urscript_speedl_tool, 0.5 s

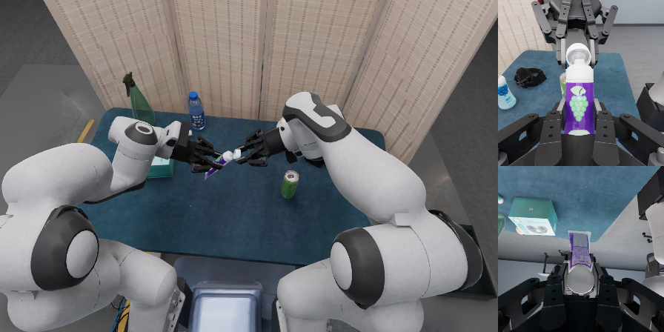R -7 768 559, -85 53 -4, 8 6 -99, 30. L -83 799 557, 88 47 -1, -1 0 -100, 29. Camera 1108, 2 83 56, 100 -2 0

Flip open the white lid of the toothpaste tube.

speedl(in_tool([0.013, -0.001, 0.006, -0.01, -0.72, -0.01]), a=5) # right
rq_move(255) # right
speedl(in_tool([0.000, 0.000, 0.000, 0.00, 0.00, -0.01]), a=5) # left
rq_move(255) # left
